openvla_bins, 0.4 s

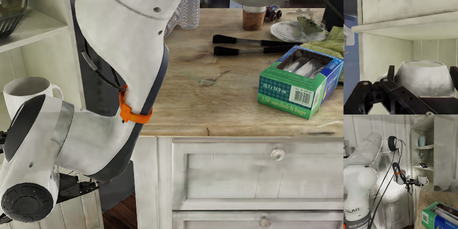R -298 24 852, -29 -29 91, -96 15 -25, 79. Camera 485, 0 -83 -55

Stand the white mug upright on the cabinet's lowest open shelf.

108 123 154 130 127 128 114
